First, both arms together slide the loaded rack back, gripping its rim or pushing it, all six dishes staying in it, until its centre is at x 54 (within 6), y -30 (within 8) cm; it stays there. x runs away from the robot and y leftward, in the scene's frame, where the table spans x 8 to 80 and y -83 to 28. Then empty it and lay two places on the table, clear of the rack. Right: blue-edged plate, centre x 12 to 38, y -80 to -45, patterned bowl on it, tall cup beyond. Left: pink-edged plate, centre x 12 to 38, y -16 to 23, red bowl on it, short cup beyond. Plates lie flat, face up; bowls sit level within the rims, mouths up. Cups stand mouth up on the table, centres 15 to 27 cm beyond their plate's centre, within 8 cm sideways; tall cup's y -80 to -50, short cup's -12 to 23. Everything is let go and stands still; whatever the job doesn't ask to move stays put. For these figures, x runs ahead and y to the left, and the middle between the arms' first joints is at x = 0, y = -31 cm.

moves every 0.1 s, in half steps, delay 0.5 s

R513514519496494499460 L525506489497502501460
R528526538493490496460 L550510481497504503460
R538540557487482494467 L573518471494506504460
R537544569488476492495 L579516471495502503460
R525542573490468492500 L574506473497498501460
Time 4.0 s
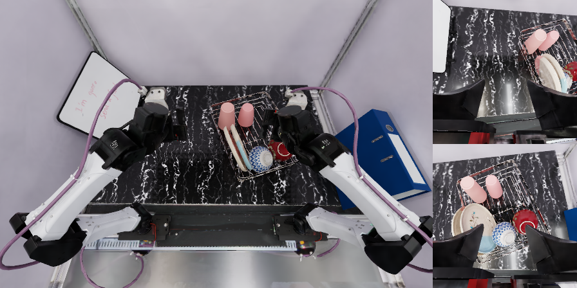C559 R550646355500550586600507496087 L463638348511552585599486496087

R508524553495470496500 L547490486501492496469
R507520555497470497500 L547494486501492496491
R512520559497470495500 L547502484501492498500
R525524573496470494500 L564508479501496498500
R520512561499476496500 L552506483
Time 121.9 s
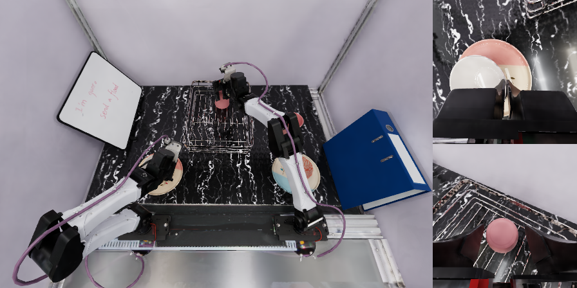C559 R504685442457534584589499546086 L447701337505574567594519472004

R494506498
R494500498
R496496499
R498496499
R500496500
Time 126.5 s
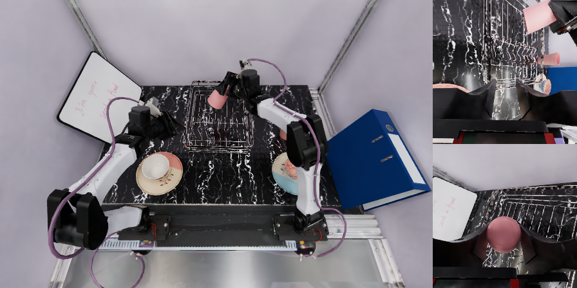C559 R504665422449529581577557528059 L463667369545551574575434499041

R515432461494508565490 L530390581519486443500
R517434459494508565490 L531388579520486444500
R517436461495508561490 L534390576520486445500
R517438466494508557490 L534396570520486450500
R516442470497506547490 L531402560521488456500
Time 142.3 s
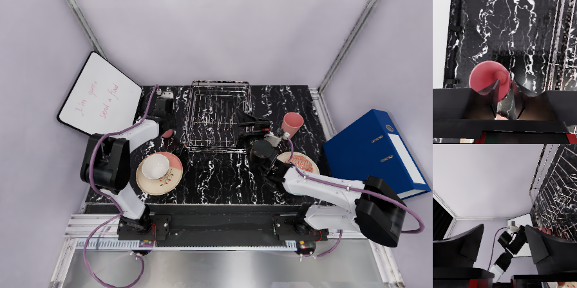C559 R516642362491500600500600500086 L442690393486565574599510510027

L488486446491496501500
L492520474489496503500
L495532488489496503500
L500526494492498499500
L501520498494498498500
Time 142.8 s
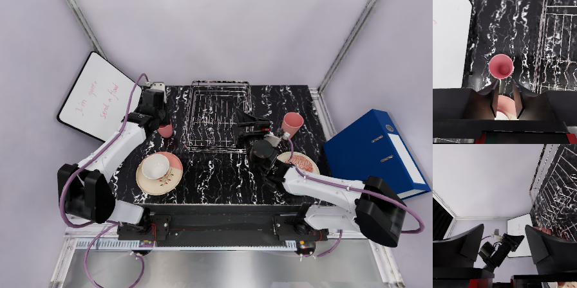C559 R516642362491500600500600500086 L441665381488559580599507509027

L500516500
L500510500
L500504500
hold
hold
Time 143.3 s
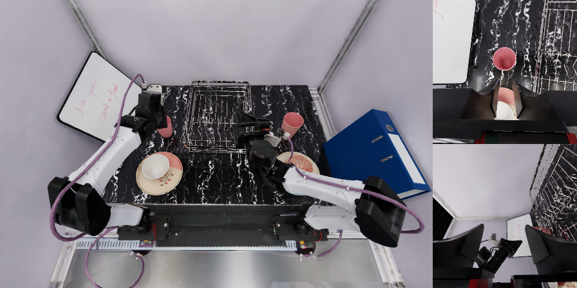C559 R516642362491500600500600500086 L440664376487562578599509510027

hold
hold
hold
hold
hold
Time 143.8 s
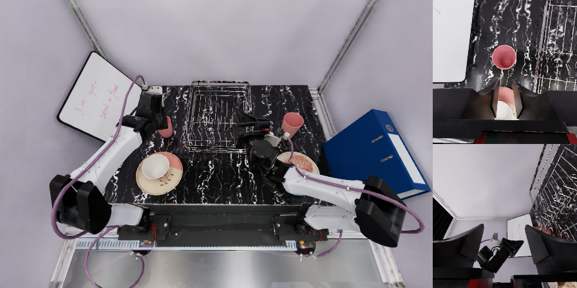C559 R516642362491500600500600500086 L440666376486563577599509511027

hold
hold
hold
hold
hold
hold
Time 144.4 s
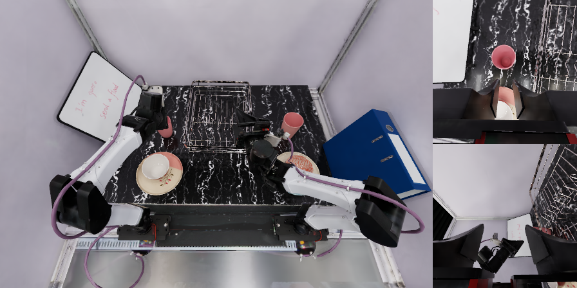C559 R516642362491500600500600500086 L440666376487563577599508510027

done
